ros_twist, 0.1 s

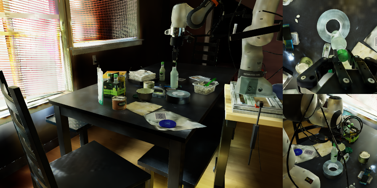R 437 67 244, 4 -1 -100, -12 99 -1, 26. Camera 200 1341 478, 32 -89 -32, -94 -34 0

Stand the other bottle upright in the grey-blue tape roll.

twist: {linear: {x: -0.034, y: -0.018, z: -0.027}, angular: {x: 0.00, y: 0.00, z: 0.00}}
gripper: {position: 0.000}
